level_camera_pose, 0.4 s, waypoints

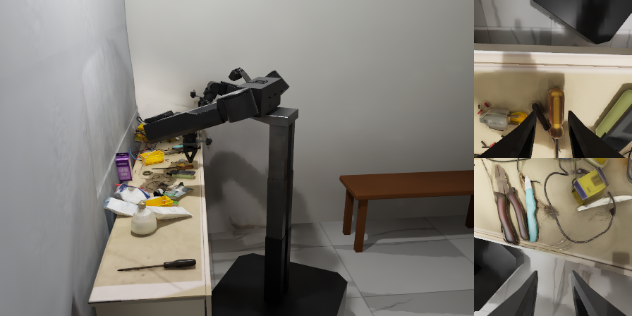R -202 623 2411, -43 89 -14, -32 0 95, 36. L -225 738 2004, -1 100 0, 13 0 -99, 36. Base. Camera 787, 0 34 94, 100 0 0
R449656853457589486468500595036 L444684751499600500513500401036 B500500500

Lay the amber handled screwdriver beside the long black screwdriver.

R450656853457589485468501595036 L444691750499600500515500401036
